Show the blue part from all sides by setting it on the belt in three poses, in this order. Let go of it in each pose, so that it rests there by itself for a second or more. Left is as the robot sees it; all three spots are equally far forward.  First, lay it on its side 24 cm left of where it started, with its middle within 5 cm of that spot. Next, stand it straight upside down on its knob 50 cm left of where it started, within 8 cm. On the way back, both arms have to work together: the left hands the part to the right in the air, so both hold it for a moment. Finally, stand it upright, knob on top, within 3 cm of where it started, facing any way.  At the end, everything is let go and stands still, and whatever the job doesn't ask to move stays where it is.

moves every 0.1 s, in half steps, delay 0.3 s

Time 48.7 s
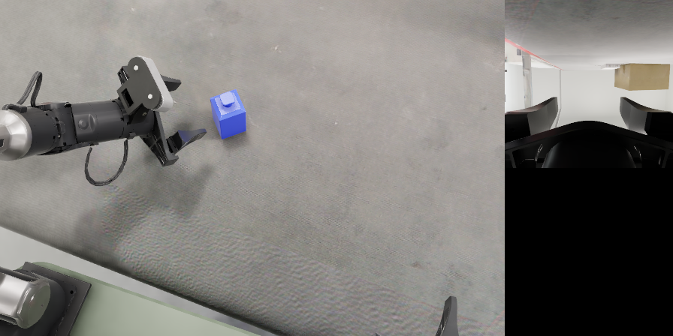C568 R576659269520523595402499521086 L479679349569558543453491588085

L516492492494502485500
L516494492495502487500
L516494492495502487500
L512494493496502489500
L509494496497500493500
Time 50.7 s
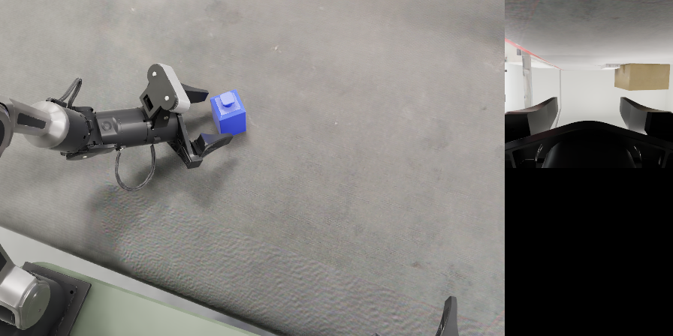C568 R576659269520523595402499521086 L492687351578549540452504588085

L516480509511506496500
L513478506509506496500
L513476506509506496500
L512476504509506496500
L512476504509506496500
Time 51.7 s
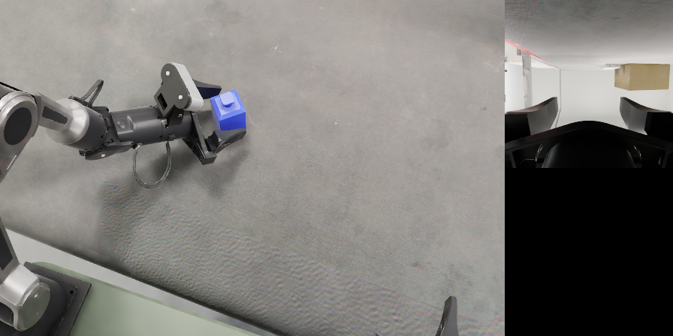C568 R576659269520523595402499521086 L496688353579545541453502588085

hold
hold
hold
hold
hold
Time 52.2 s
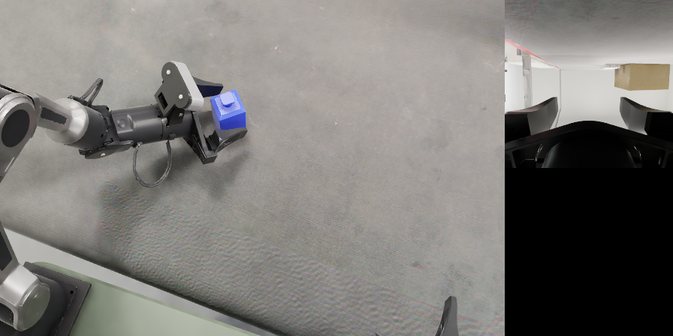C568 R576659269520523595402499521086 L496686353580544541454501589085

L500502500500500500460
L500502500500500500460
L500502500500500500460
L500502500500500500460
L500502500500500500460
L500502500500500500460
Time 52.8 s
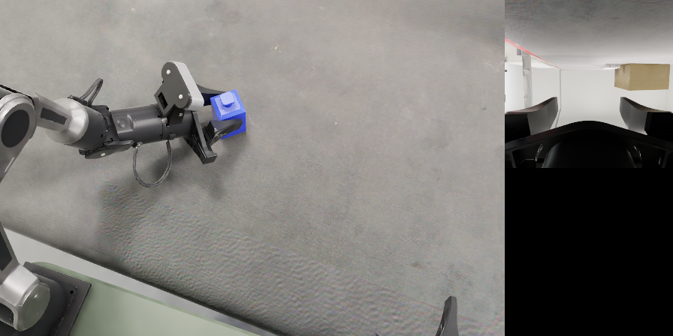C568 R576659269520523595402499521086 L496686353580544541454501589046

L500502500500500500460
L500490500
L500478500
L496464500507496512490
L492452501513492523490
L480460499519486542490
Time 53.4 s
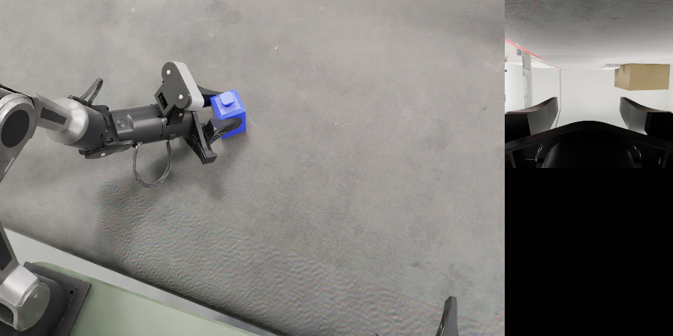C568 R576659269520523595402499521086 L496685353580544541454500589046

L470474499522480556490
L460492496515480565490
L456504492506482571490
L454510492495480569490
L450510494488480569490
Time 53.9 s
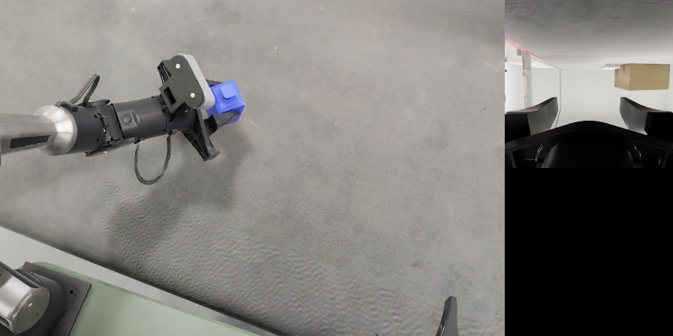C568 R576659269520523595402499521086 L493677352563557552453474585046

L446516493475480568490
L444522488462484568490
L444532477442486561490
L443544469428486558490
L447548463422492548490
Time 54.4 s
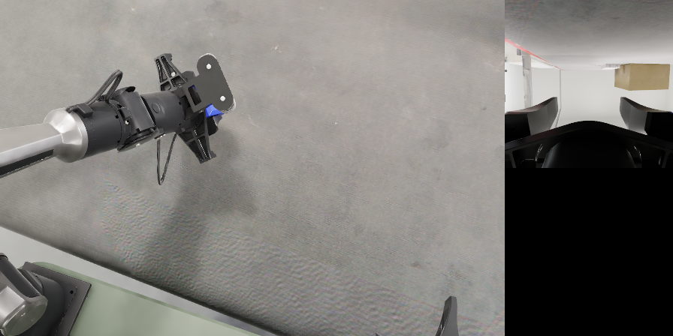C568 R576659269520523595402499521086 L485677351527581552459461582046

L450546460420494538490
L456538464437496527490
L463530465454498520490
L466520468470498516490
L469512471478500515490
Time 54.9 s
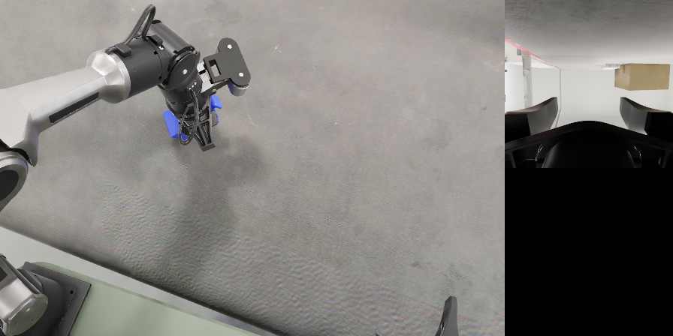C568 R576659269520523595402499521086 L481684348503599513461489592046

L471506470482500514490
L471504470484500513490
L471504470484498513490
L469504471484498513490
L475504473485498512490
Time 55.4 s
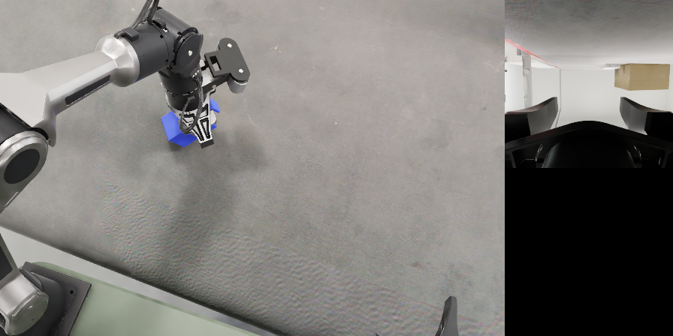C568 R576659269520523595402499521086 L480685348502600507461495592046

L479504480489500511490
L486502486492500507490
L490502491
L494500496
L496500500
hold
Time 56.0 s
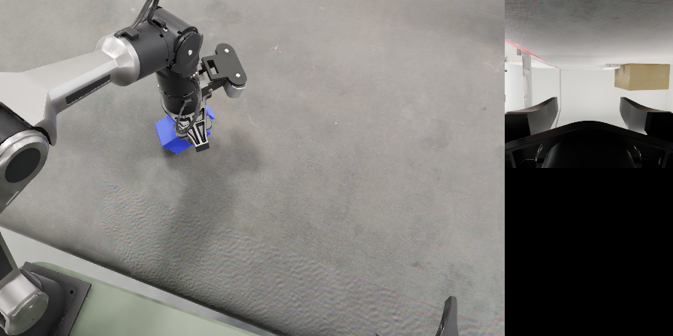C568 R576659269520523595402499521086 L478685345498600501461499592046

hold
hold
hold
L500504500500500500508
L500508500
L500514500
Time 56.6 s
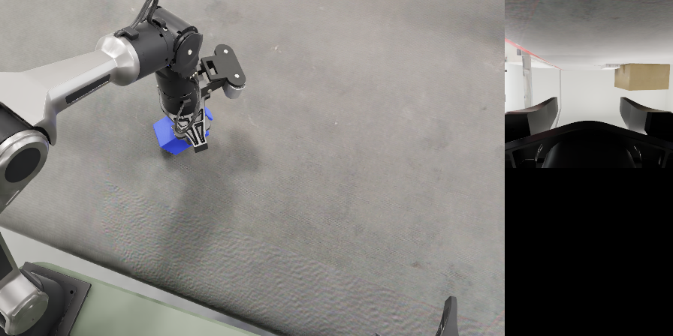C568 R576659269520523595402499521086 L477685344497600500461499592046

L503522501
L506528504
L510532505503500501500
L512530504
L514526503
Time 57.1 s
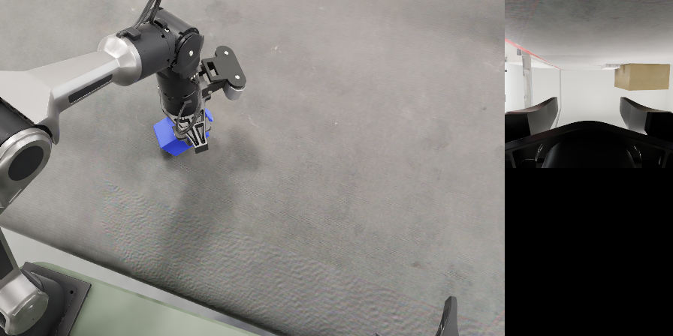C568 R576659269520523595402499521086 L477688345497600500461499592046

L512526502
L508520503
L507516502
L504514500
L504514500
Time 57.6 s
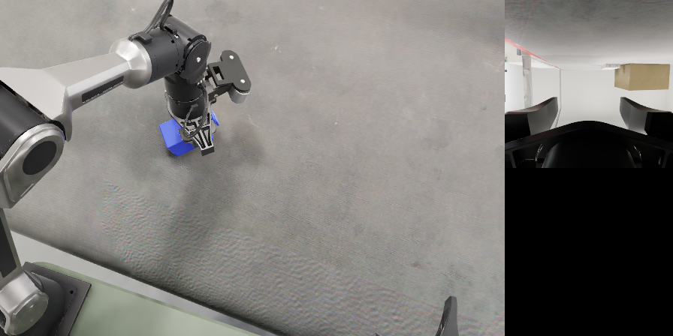C568 R576659269520523595402499521086 L479691346496600500461498592045

L504514500
L504512500
L502510499
L499506498
L499504498
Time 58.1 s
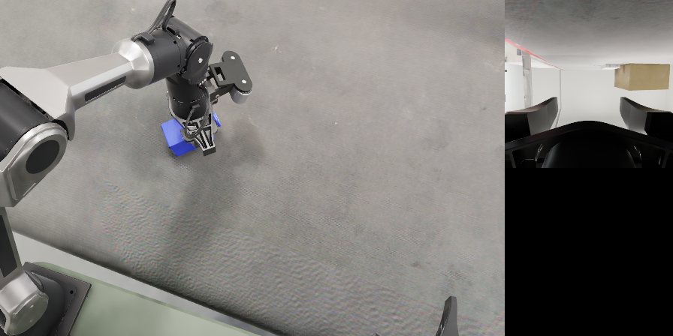C568 R576659269520523595402499521086 L479692346496600501461498592045

L499504498
hold
hold
hold
hold
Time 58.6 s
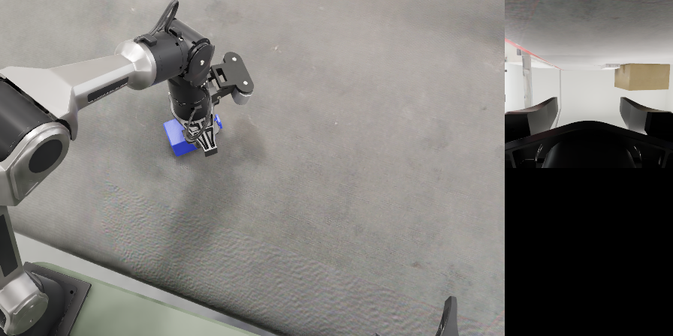C568 R576659269520523595402499521086 L480693346497600501461498592045

hold
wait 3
L497500499498500501540
L497500499498500501540
L500496500499500498526
L501490502501500497507
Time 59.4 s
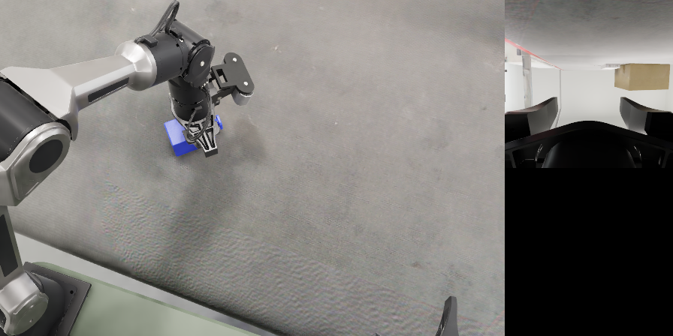C568 R576659269520523595402499521086 L480694346496600501461498592059

L501490502
L501490502
L503492501
L502492499505500490500
L502494499506500483500
L499496496511500463500
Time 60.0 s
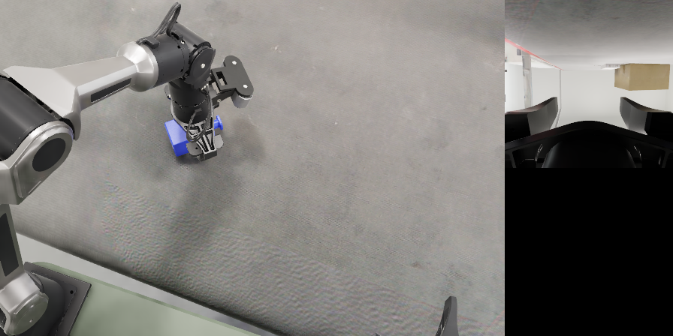C568 R576659269520523595402499521086 L479694346496600500461498592085

L498498494516502448500
L497498497522500442500
L497498503525498443500
L497498510525496454500
L497498514522496463500
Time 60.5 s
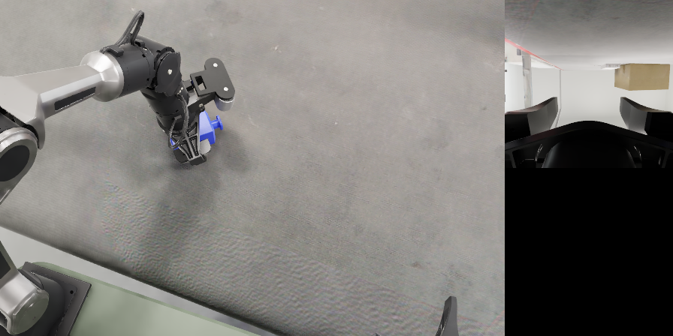C568 R576659269520523595402499521086 L477694343520598506462502593085

L498498516516494474500
L501500513510496481500
L502500510506494489500
L503500507502496493500
L505500507500494496500
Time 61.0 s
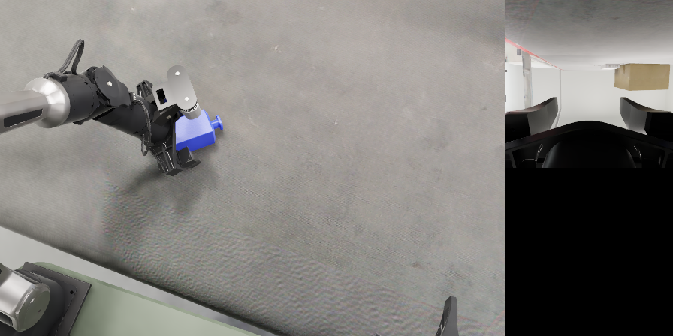C568 R576659269520523595402499521086 L476694343543588518463500593085

L504502505499494496500
L504502505497496497500
L503502503
hold
hold
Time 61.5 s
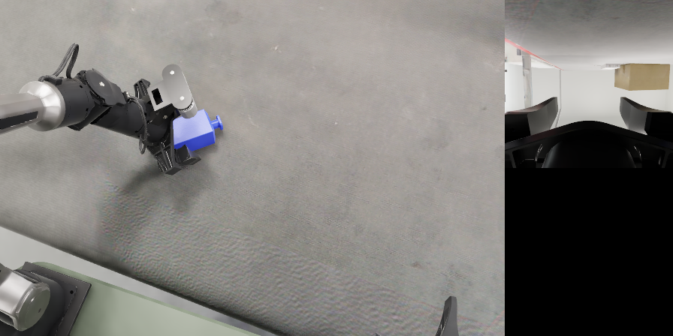C568 R576659269520523595402499521086 L476693344545587521461498592085

hold
hold
hold
hold
hold
hold
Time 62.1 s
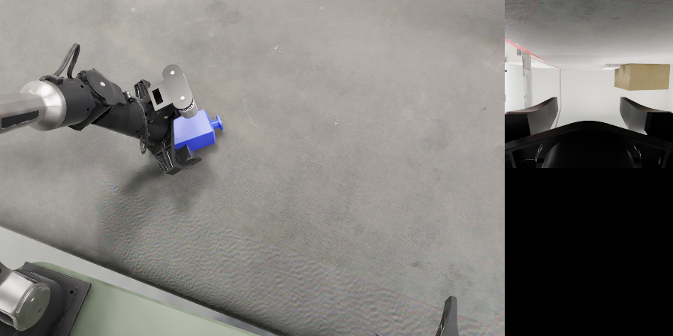C568 R576659269520523595402499521086 L476694344545587520461499592085

hold
L500500500500500500460
L500500500500500500460
L500500500500500500460
L500500500500500500460
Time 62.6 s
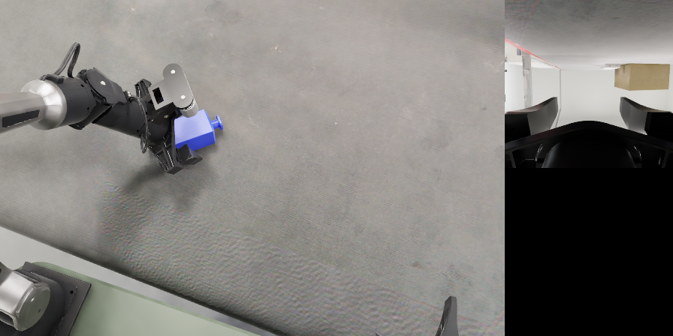C568 R576659269520523595402499521086 L477694344545587520461499592071

L500500500500500500460
L498500501500500500460
L500500500500500500460
L500488500
L500476500500498500490
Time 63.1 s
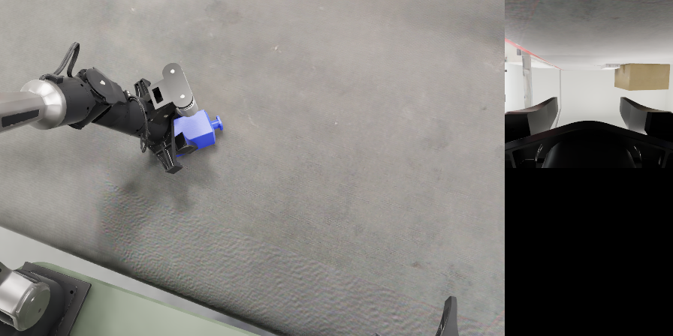C568 R576659269520523595402499521086 L476694344545587520461499592045

L491458506493482494490
L483442511487466488490
L469440519473438476490
L456446526462416468490
L450454531452402461490
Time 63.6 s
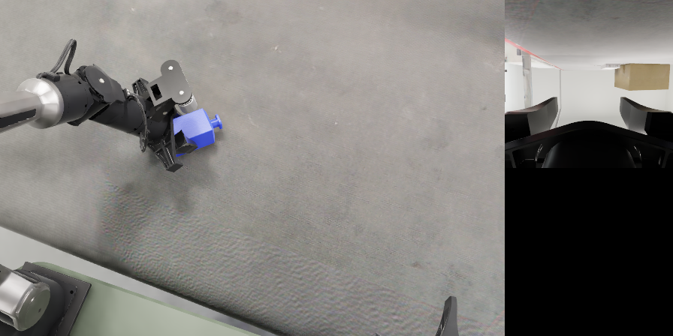C568 R576659269520523595402499521086 L476690344546587519453505588045

L449460533448394456490
L449464533446392450490
L450466532445392448490
L451470528441396444490
L451474523439398442490
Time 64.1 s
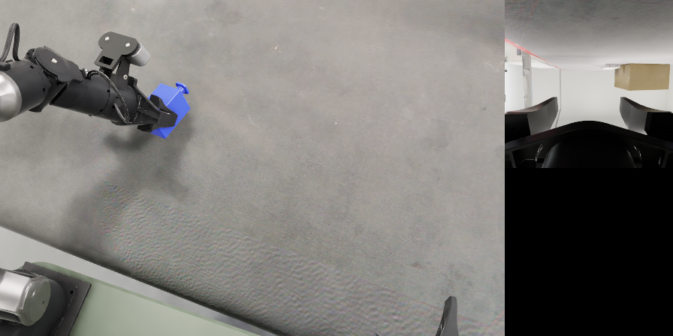C568 R576659269520523595402499521086 L466681351552582525416544532045

L450478522437402439490
L452482521436402435490
L454484520436406431490
L454488520435408427490
L456492519433410423490
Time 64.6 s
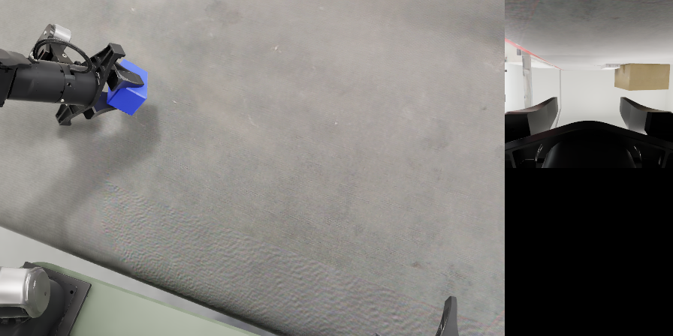C568 R576659269520523595402499521086 L454675359559573536446568450045

L459492521434412419490
L461494520434416414490
L461494522435420412490
L470502516445434421490
L479508513458448431490
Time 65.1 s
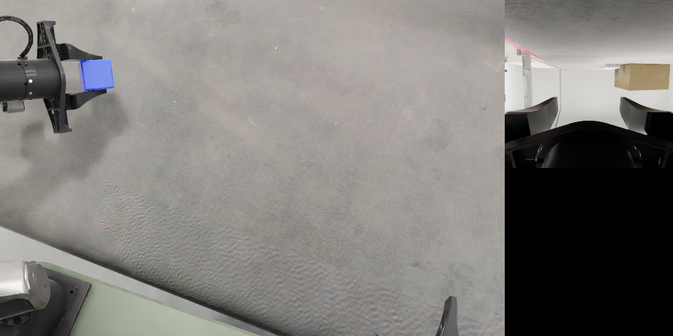C568 R576659269520523595402499521086 L441674366562561548525543413045

L496508506475468452490
L508506499487484466490
L517498495495496476490
L519490493500500483490
L522486491500504485490
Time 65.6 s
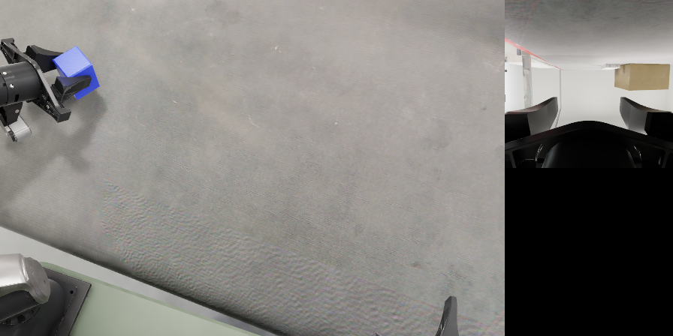C568 R576659269520523595402499521086 L432679371562554557566504425045

L522484491501504487490
L522484491501504487490
L522484491501504487490
L520484492502504488490
L515488494501504491490
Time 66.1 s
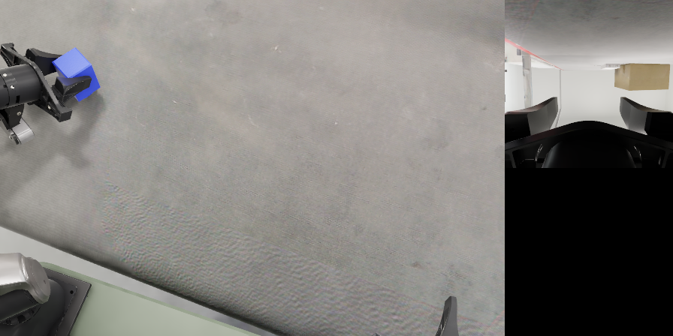C568 R576659269520523595402499521086 L432679371563553557567501426045

L507492497
L504496499
hold
hold
hold
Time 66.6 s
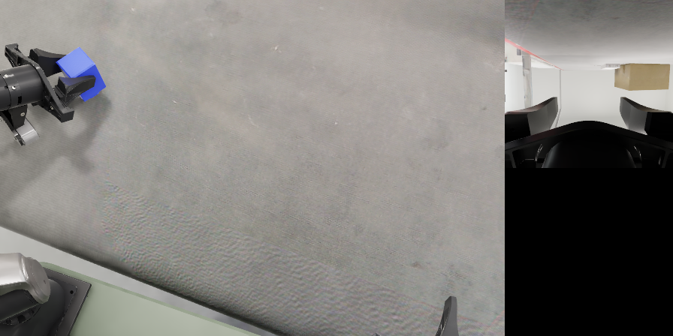C568 R576659269520523595402499521086 L435678370566549556566498425045

L500502500
L500506500
L500512500
L502518499
L502518499
L500516500
L500510500
L499508498
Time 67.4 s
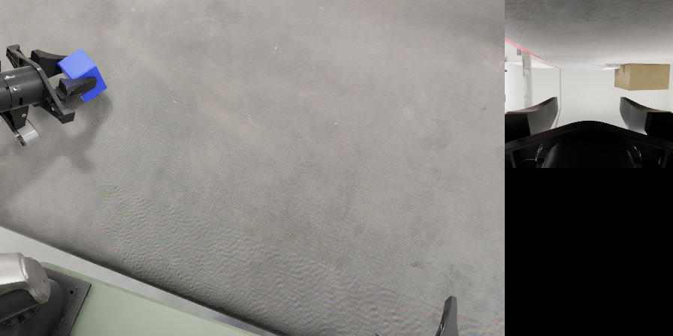C568 R576659269520523595402499521086 L435679370567549556565498424045

L499506498
L499506498
L500506500
L500506500
L499504498
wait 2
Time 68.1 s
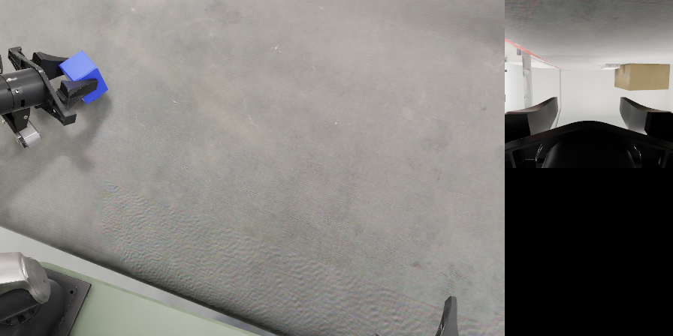C568 R576659269520523595402499521086 L435680370567549556565498424045

hold
L500500500500500500540
L500500500500500500540
L500500500500500500535
L500500500500500500514
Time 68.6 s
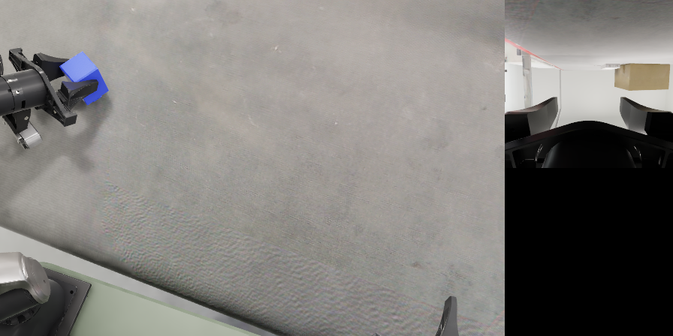C568 R576659269520523595402499521086 L435680370567549556565498424051

hold
hold
hold
hold
hold
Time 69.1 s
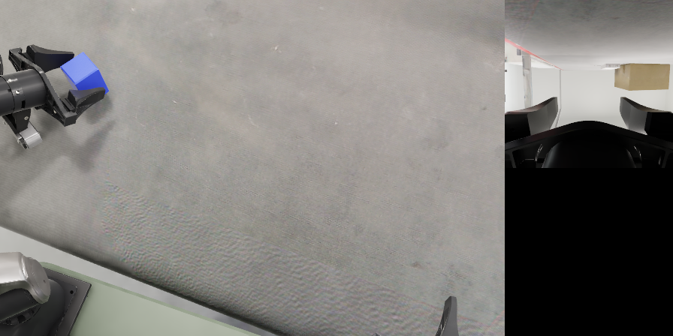C568 R576659269520523595402499521086 L435680370567549556565498424085

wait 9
L500500500500500500460
L500500500500500500460
L500500500500500500460
L500500500500500500460
L500502500500500500460
L500502500500500500460
L500500500500500500460
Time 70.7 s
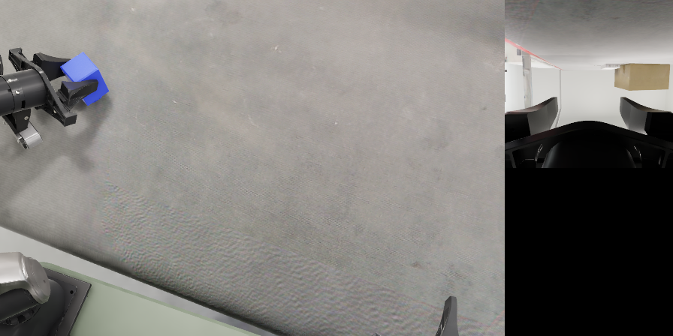C568 R576659269520523595402499521086 L435680370567549556565498424045

L500490500
L500478500501500502490
L511462496504510516490
L522448489508520531490
L536452483519538559490
L546460480529552579490
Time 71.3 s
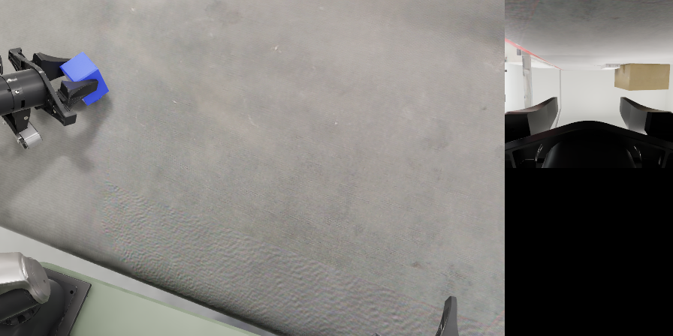C568 R576659269520523595402499521086 L435679369567550556565498424045

L548470479541560593490
L547474482548564599490
R495500504496496501500 L543474489558566598490
R491500510494494502500 L540472497566566597490
R477496524490486506500 L542468503576568590490
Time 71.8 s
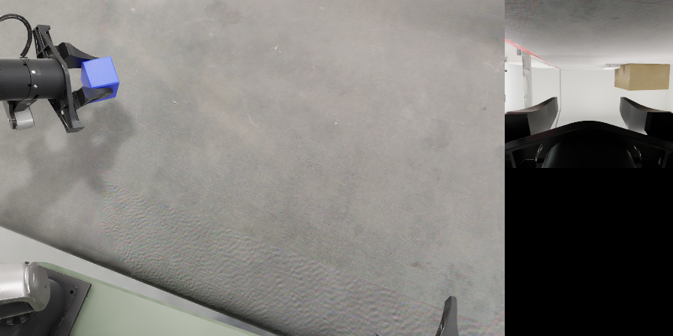C568 R576659269520523595402499521086 L448672361557572541521535409045

R467488537488478507500 L543466505581570586490
R450476554489472511500 L549460511591574578490
R438464567494468511500 L558452516596578570490
R427460578499468513500 L569444516603582560490
R422458585502470516500 L578438517607586554490
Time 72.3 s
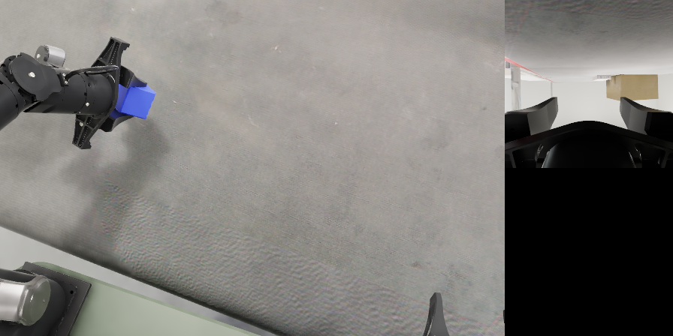C568 R571663274507536593401495510086 L462672350537583543445556438045

R416458593507474523500 L588432517612590549490
R412456599509476529500 L596426516614592545490
R401454603511474539500 L608422511618594537490
R387452607513468544500 L617418503619596530490
R379452608511462556500 L633420493614602517490
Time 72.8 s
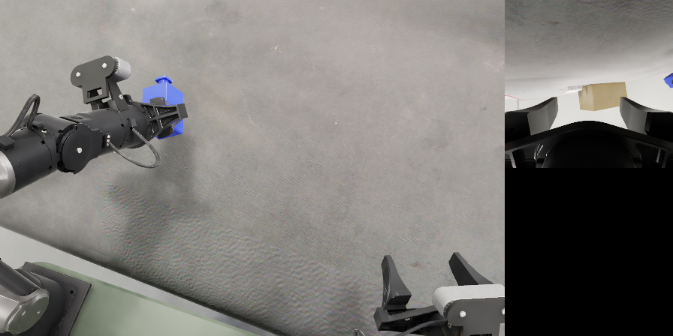C568 R555661289484541590402482491086 L474673342539573556409538515045

R379450608507462566500 L646420479608608507490
R385446597502460570500 L651422462593610491490
R397446588499458569500 L651426447581610481490
R427448565500466556500 L624426449561590474490
R449450546502474542500 L602422458545572467490
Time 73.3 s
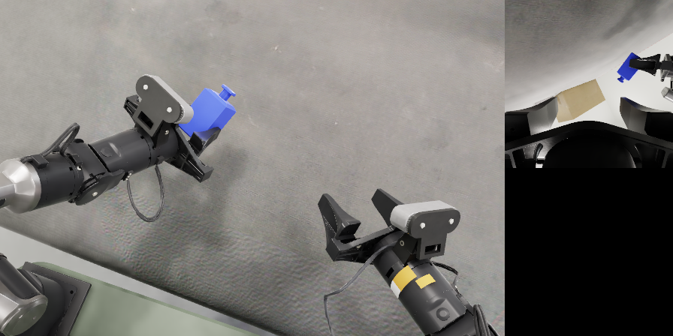C568 R532660310451532581420447473086 L491673339564553556439490579045

R475450525508486525500 L574420471529548465490
R491448516511496513500 L558420477521532466490
R502448510515502505500 L549420483517522466490
R504448511516502502500 L545420484514520464490
R504448511516502502500 L544420487514518464490
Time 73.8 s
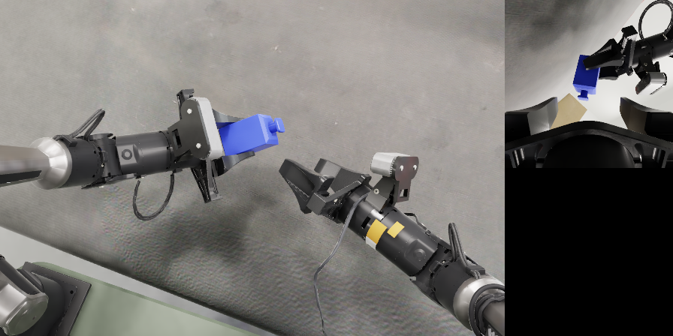C568 R521661318431523569443425467086 L502674334580546537473473592045

R504448511516502502500 L544420487514518464490
R506454509514502503500 L540426486511516468490
R504466505510502503500 L533438485509514473490
R503480503507502502500 L525450486506512476490
R501492502 L518460486505508479490
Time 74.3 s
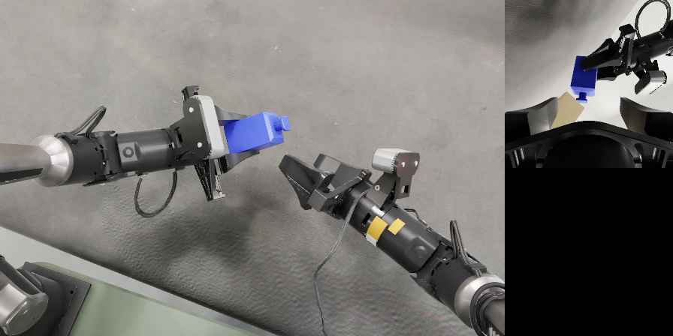C568 R521657320431519570443426464086 L505670334584541536475471592045

R501496502 L515468490504506483490
L510476492502504488490
L505486496502502493490
L502492499
L500494500
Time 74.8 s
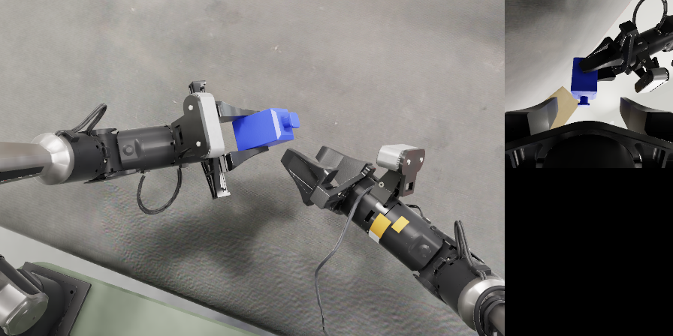C568 R522654320431517571443427462086 L508665333588533533476470593045

hold
hold
hold
R495502504
R493504509
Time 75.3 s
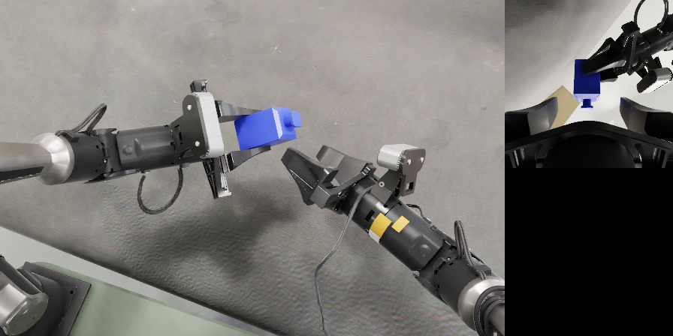C568 R522654320431517571443427462086 L508664332589532533477470593045

R481506523
R473512536
R466518545
R466522550
R466522550495504498500
R467522547495504498500
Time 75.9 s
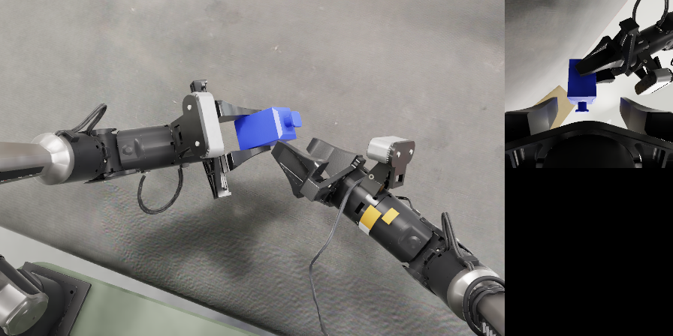C568 R517654324430514570445427460086 L508664332589532533476470593045

R476518537
R485514527
R493510516
R498506507
R500506504
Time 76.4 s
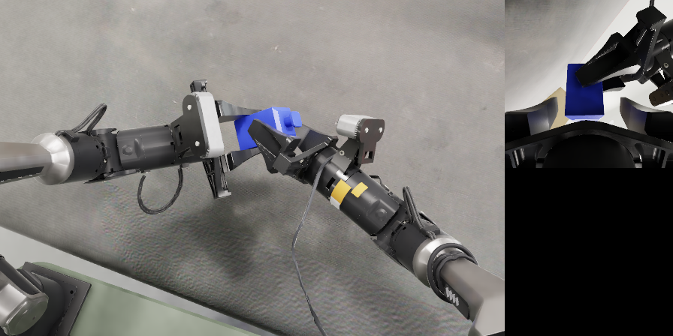C568 R510657332431516571444426462086 L508664332589532533476470593045

R501504504
R501504504
R501504504
R501504502
hold
hold
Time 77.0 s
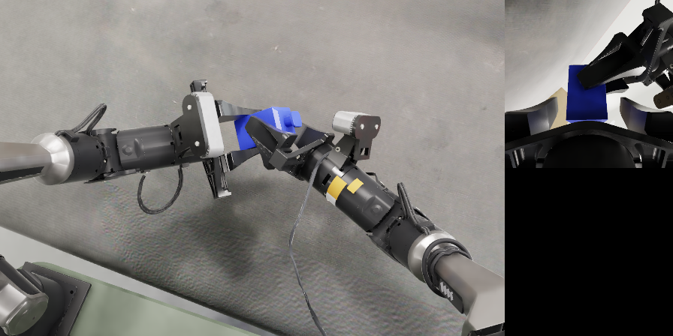C568 R510657333432516571444426463086 L508664332589531533476470593045

hold
hold
R500500500500500500460
R500500500500500500460
R500500500500500500460
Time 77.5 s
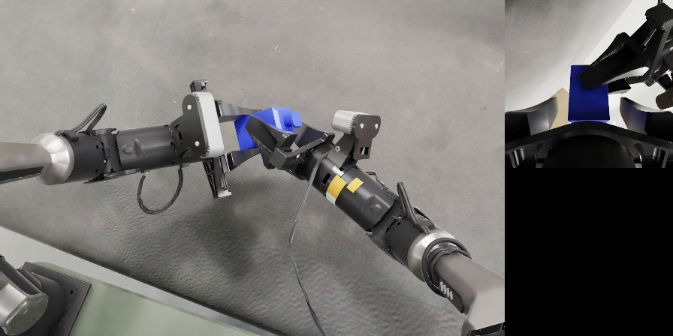C568 R510658333432517571443427463086 L508664332589531533476470593045

R500500500500500500460
R500500500500500500460
R500498500500500500460
R500500500500500500460
hold
